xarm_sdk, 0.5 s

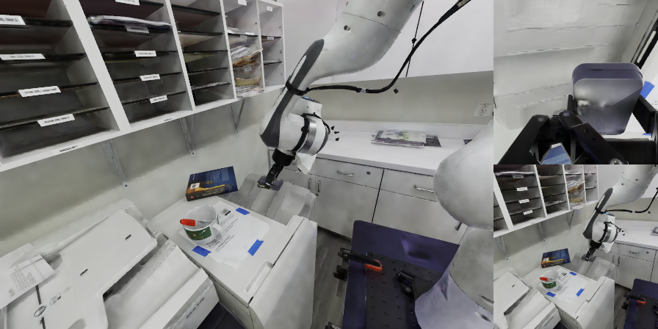R 493 -249 97, 42 2 -91, -2 100 2, 64. Camera 225 320 510, 48 -75 -45, -87 -48 -13
arm.set_servo_cartesian([493.2, -248.8, 97.0, 178.9, 24.6, -179.5])
arm.set_gripper_position(614)

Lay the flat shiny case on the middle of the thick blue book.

arm.set_servo_cartesian([589.7, -240.7, 104.5, 179.7, 24.9, -187.8])
arm.set_gripper_position(229)
